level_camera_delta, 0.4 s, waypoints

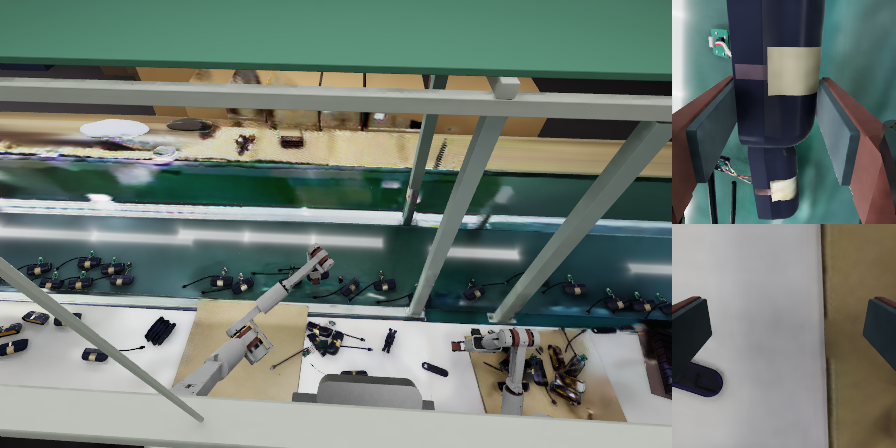R 459 1219 461, 1 96 27, 100 0 -4, 78. L -93 1258 787, -5 96 27, 18 27 -94, 42. Camera 1289, 0 76 65, 100 0 0

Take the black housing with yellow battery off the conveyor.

R500500500500500500500 L507457478501500499458
